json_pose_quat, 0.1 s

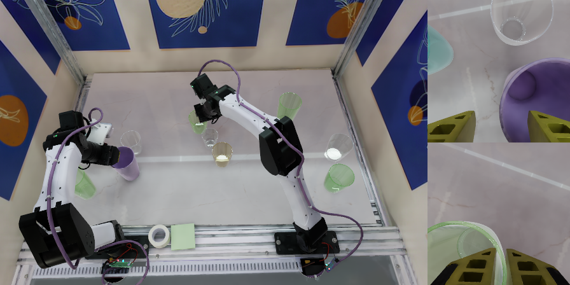R 463 14 88, 44 18 -88, 34 -94 -3, 7. L 267 340 138, 37 -11 -92, -19 -98 4, 40. Camera -177 -15 948, 51 0 -86, -2 -100 -2
{"right": {"position": [0.463, 0.014, 0.088], "rotation": [0.056, -0.956, -0.161, -0.238], "gripper": 0.007}, "left": {"position": [0.267, 0.340, 0.138], "rotation": [0.038, 0.977, -0.090, 0.191], "gripper": 0.040}}

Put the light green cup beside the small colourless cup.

{"right": {"position": [0.462, 0.013, 0.077], "rotation": [0.055, -0.956, -0.159, -0.239], "gripper": 0.000}, "left": {"position": [0.273, 0.338, 0.126], "rotation": [0.038, 0.978, -0.092, 0.184], "gripper": 0.041}}
